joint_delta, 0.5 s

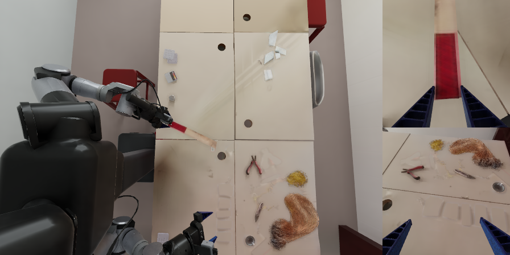R joints -11 -8 -6 -137 -15 87 -94, 442 -212 236, 80 14 -59, 18 -98 1, 103. L joints 43 38 1 -139 39 45 105, 214 260 82, 57 -26 -78, -42 -91 0, 41. Camera 339 168 914, 0 8 -100, 100 2 0

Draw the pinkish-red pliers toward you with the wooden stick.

L402482475549475546477479
